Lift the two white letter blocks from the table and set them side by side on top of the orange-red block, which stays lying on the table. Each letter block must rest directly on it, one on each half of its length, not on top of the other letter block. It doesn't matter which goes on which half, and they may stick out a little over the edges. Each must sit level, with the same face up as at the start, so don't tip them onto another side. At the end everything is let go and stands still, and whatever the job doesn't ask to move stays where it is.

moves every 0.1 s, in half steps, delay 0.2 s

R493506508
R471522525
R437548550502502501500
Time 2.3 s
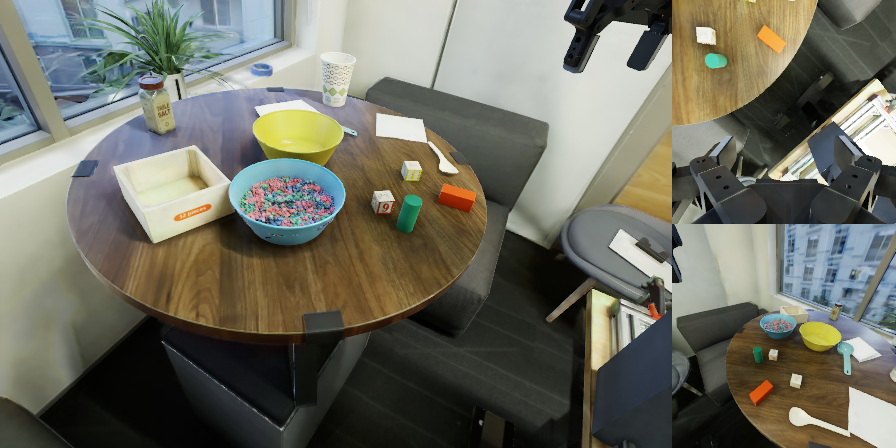C542 R579529353503600497596498528085

R397582575502504501500
R360622593503506503500
R330662598503506503500
R360636576501506503500
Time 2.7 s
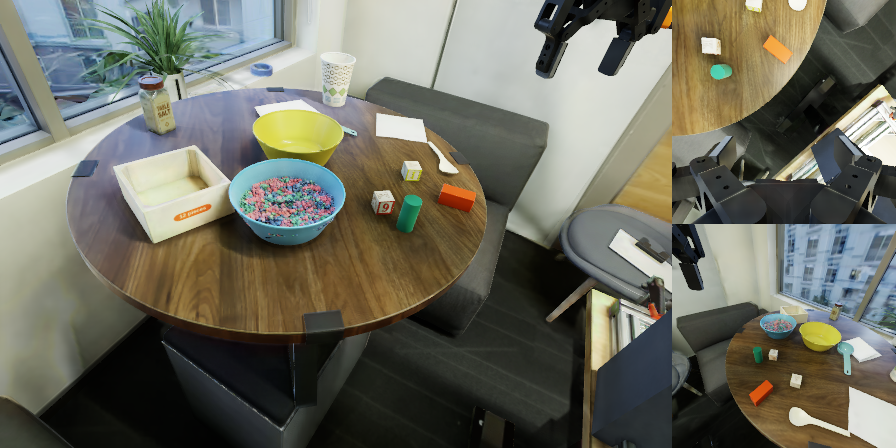C542 R570535360503600498596498527085

R349662565501506503500
R346682551501506503500
R343706539501506503500
R376668524
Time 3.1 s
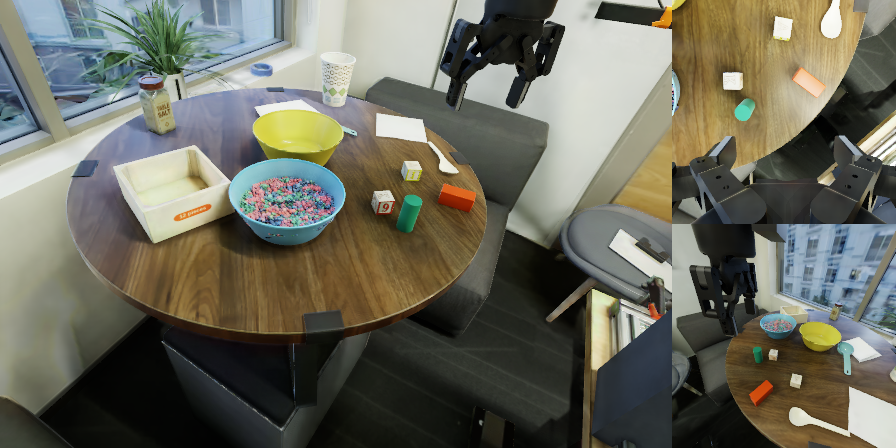C542 R552553370502600499597499525085

R388666511501504503500
R408648500
R429624495
R451588493
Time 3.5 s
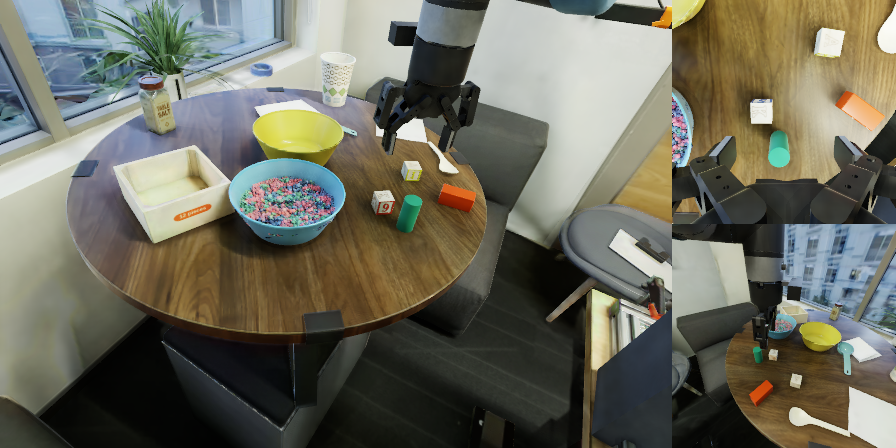C542 R536574373500600500597500523085

R470556494
R484530496
R493516497
R497508497
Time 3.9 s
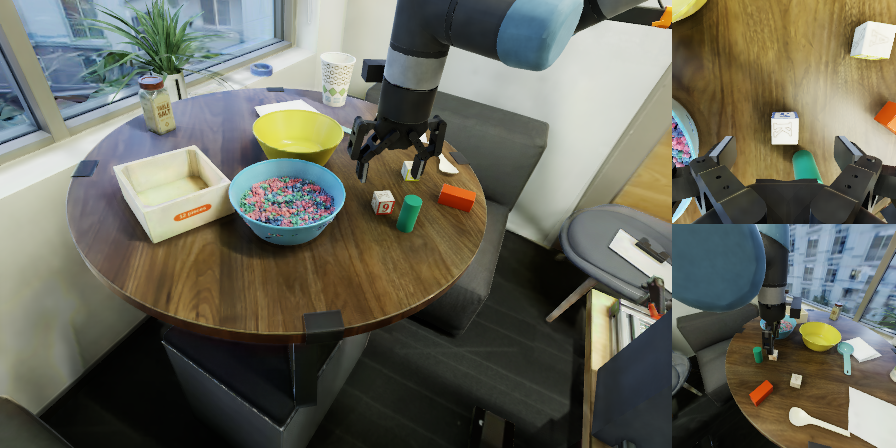C542 R530584373500600500597500523085

R499506497
R501504498
hold
hold
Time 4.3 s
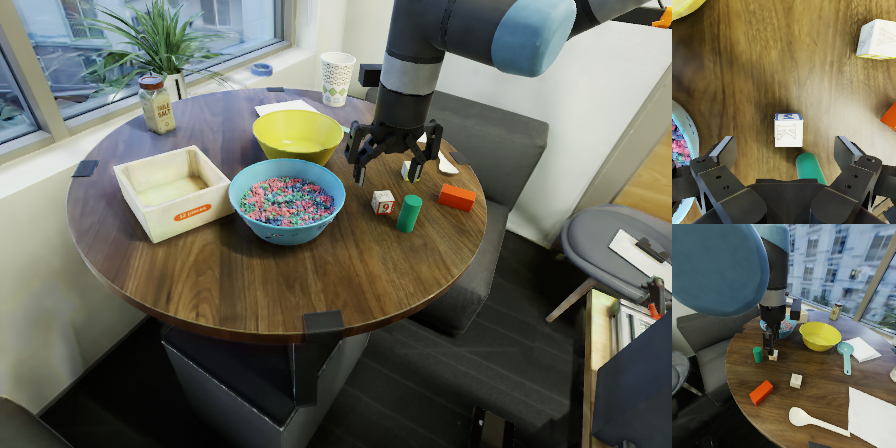C542 R530585373500600500597500523085

hold
hold
R503508499500502500475
R503514499500502500475
R503520499500502500475
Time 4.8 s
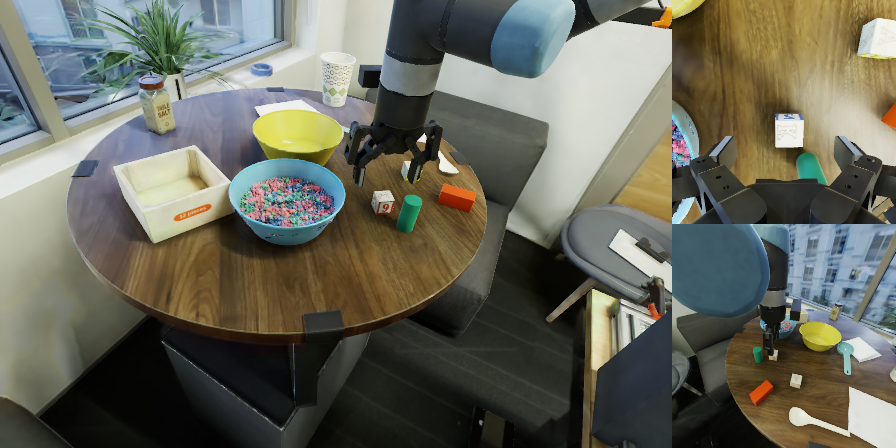C542 R530585372500600500597500522085

R503522499
R503524499500500500483
R504522501
R504520501
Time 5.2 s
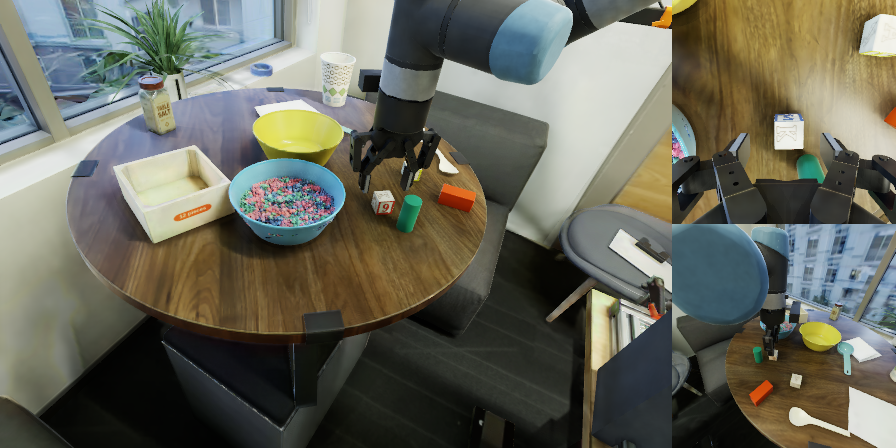C542 R530588372500600500598500522060

R504518501
R504518501
R502516501
R502514501
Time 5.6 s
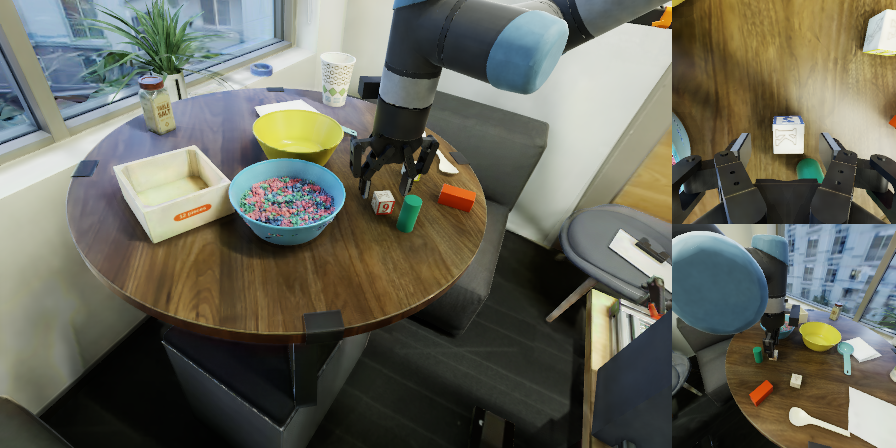C542 R530590372500600500598500522060

R502512501
R502512501
R503510499
R504510501
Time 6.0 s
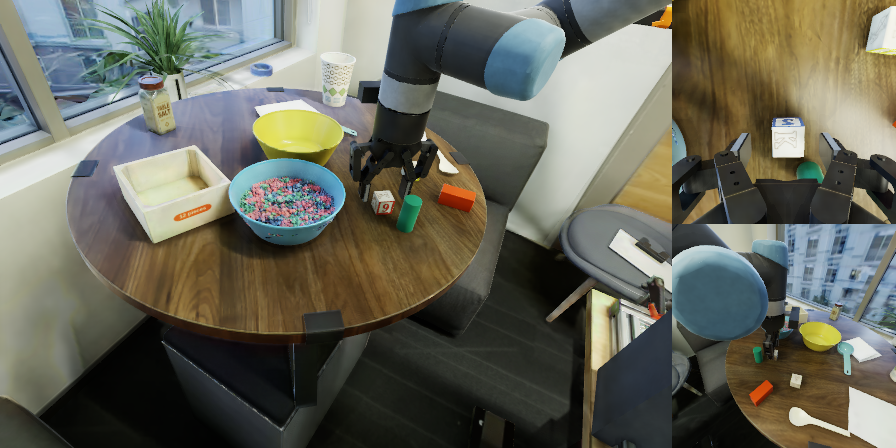C542 R530592372500600500598500522060

R504510501
R504510501
R502510501
R502510501
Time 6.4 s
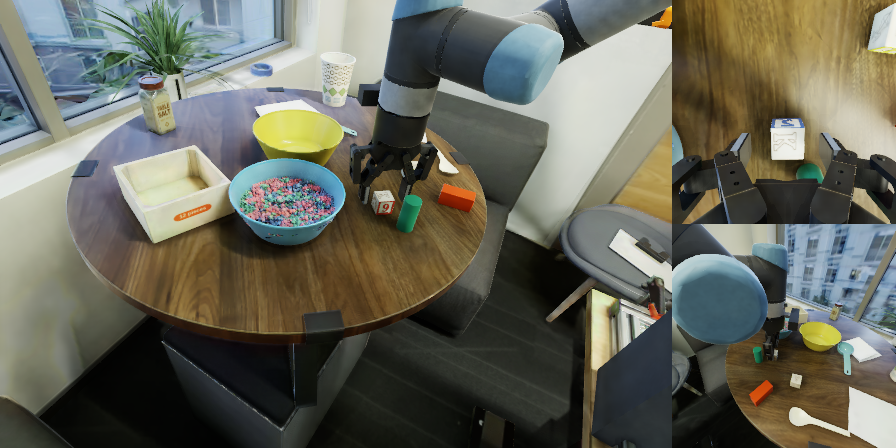C542 R531593372500600500598500522060

R502510501
R502508501
R502508501
R502508501
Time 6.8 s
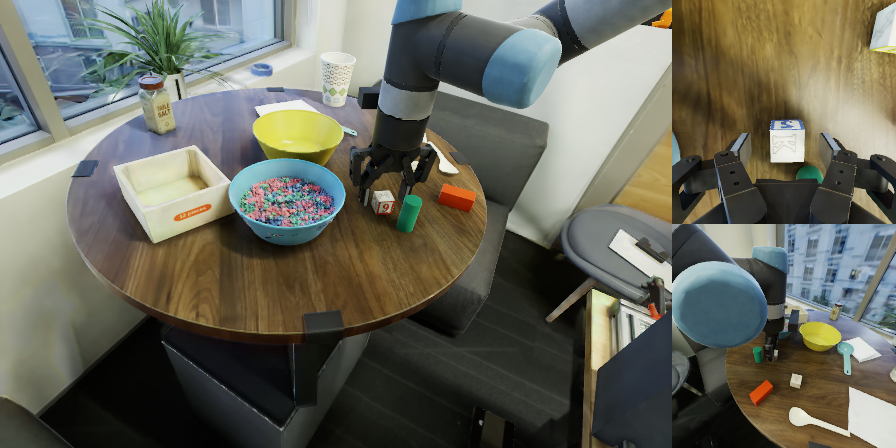C542 R531594372500600500598500522060

R502506501
R502504501
hold
hold
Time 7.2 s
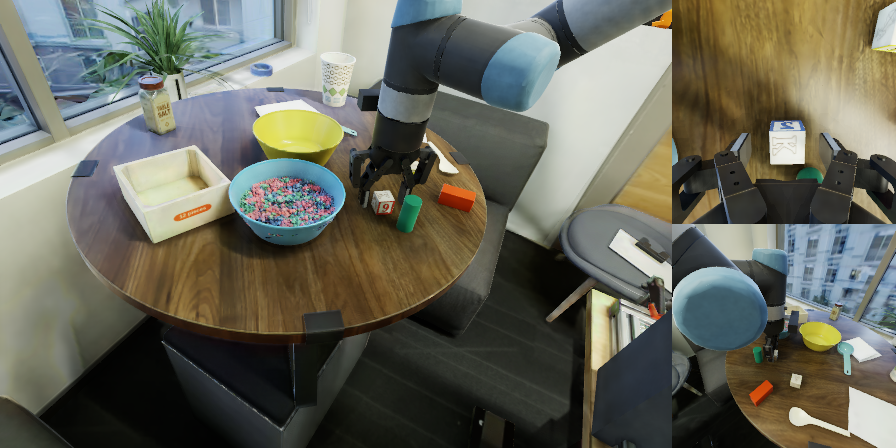C542 R531595372500600500598500522060

hold
R502500501500500500460
R502500501500500500460
R500500500500500500460
hold
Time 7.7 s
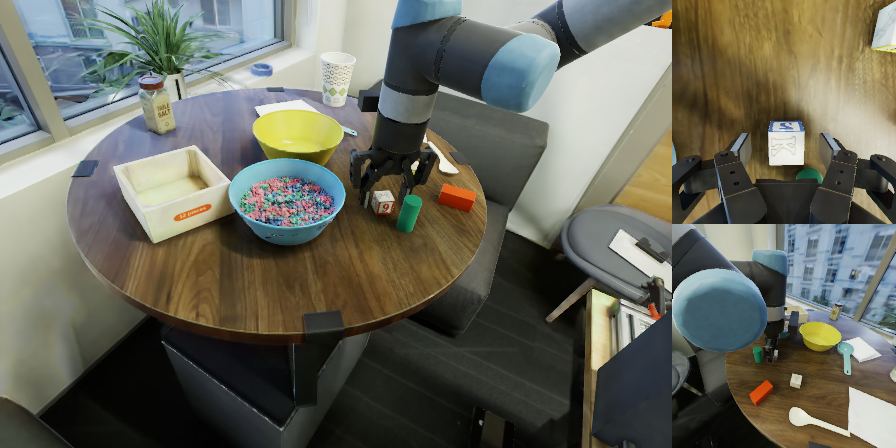C542 R531595372500600500598500522060

R500498500500500500460
R500498500500500500463
R508488501500494500473
R514480501500488500473
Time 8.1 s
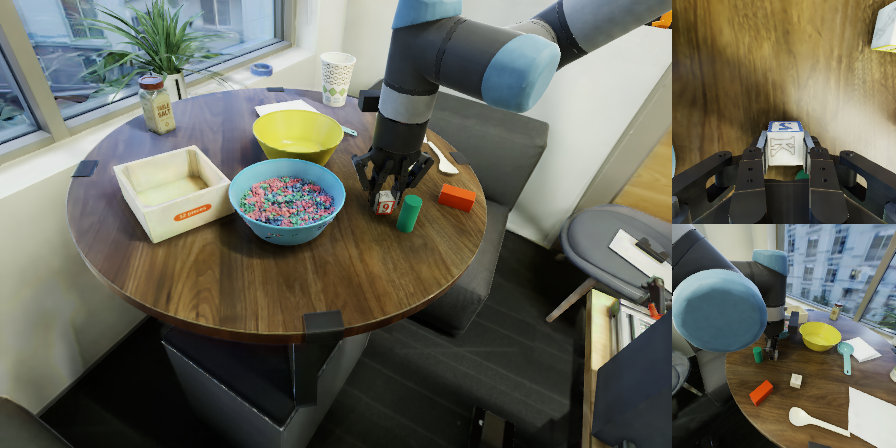C542 R531595372500600500598500522027

R522470504500482500473
R526464504500478500490
R528462505500476500490
R535466505500472500490
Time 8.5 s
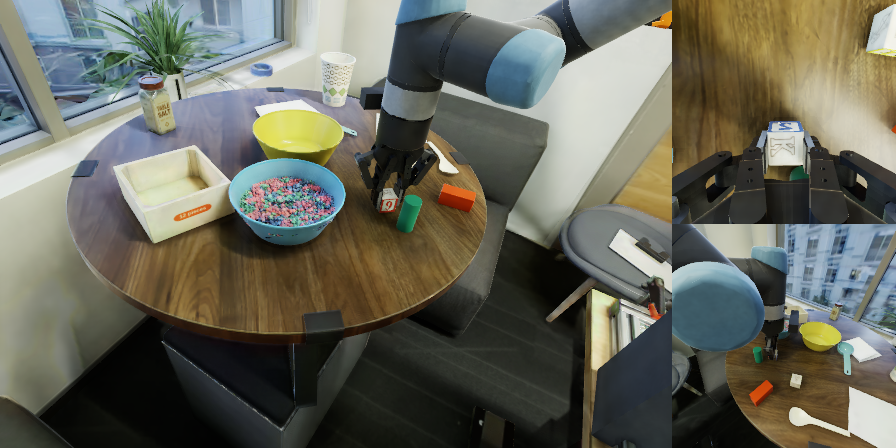C542 R533593373500600500596500527027

R538470507500470500490
R543474506500468500490
R543478506500468500490
R545480507500466500490
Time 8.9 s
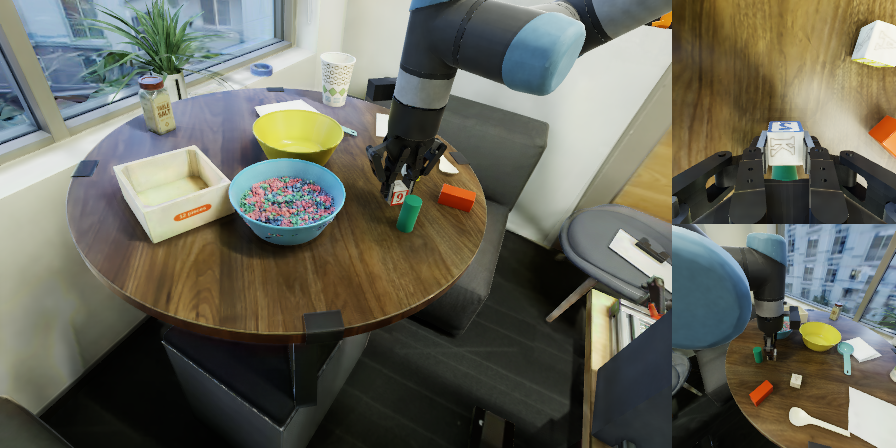C542 R537589373500600500592500538027

R546484508500466500490
R548486508500466500490
R548488508500466500490
R548488508500466500490
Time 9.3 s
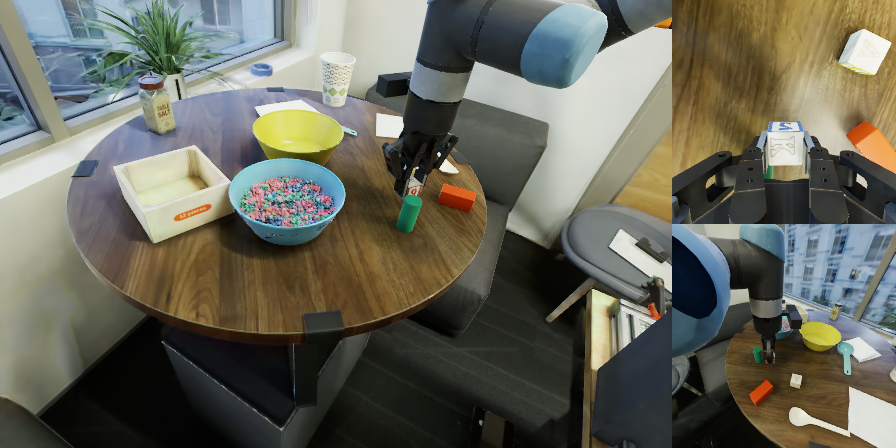C542 R542587374500600499586500551027

R548490508500466500490
R548490508500466500490
R546492508500466500490
R548492508500466500490
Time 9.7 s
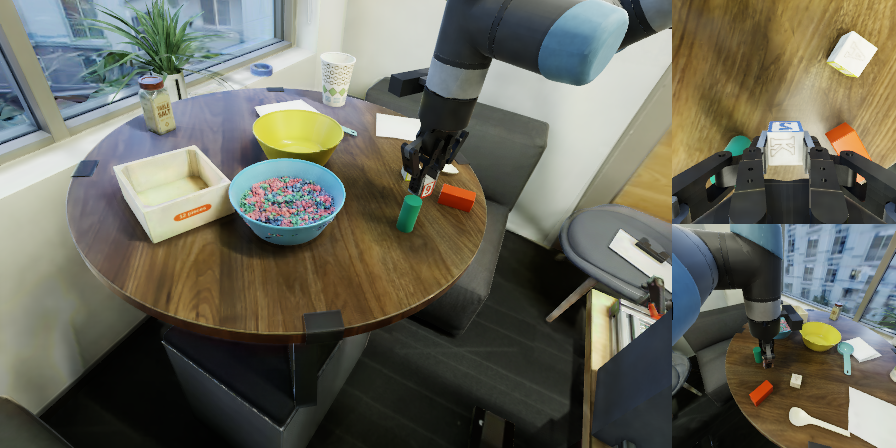C542 R548586375500600499578500563027

R549494507502466501490
R549494507502466501490
R546496508502468501490
R536496506500474500490
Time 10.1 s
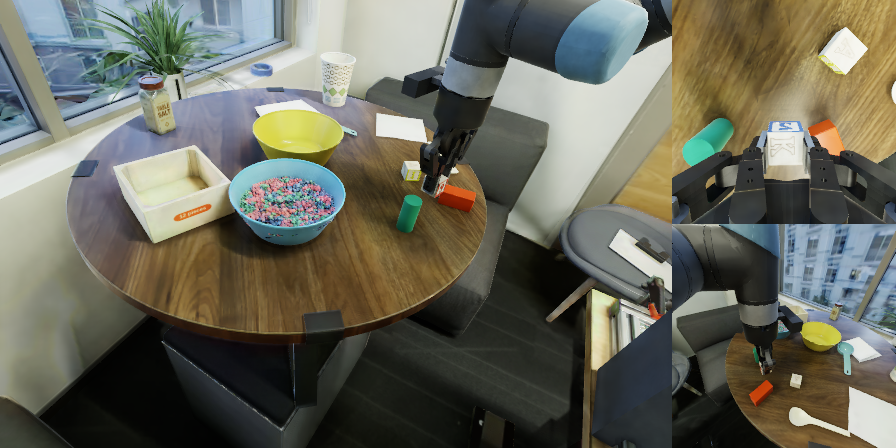C542 R554585376500600499568500573027

R534496507500476500490
R532496506500478500490
R532496506500478500490
R532498506500478500490
